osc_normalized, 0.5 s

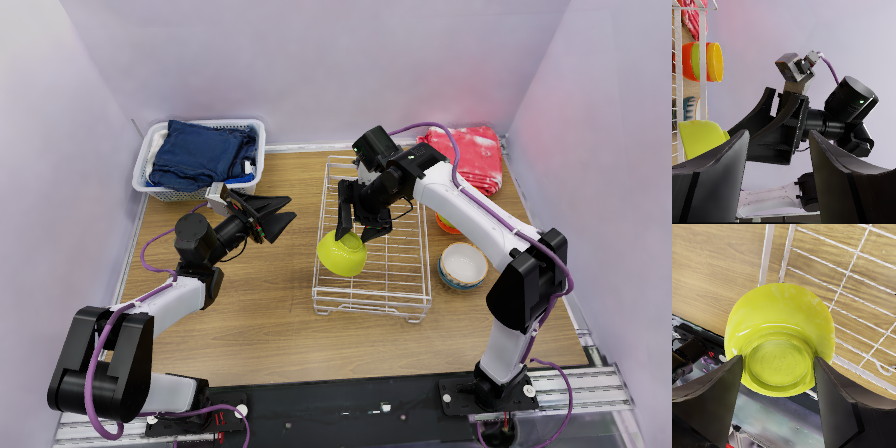R 301 -34 209, 18 43 -88, 10 -90 -42, 58. L 341 100 264, 67 -74 6, 1 10 100, 50. Camera -134 25 896, 56 -3 -83, -6 -100 0

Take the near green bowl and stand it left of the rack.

[0.060, 0.017, 0.146, 0.537, 0.067, -0.079, 0.60, -0.001, 0.000, 0.002, 0.000, 0.000, 0.000, -0.17]
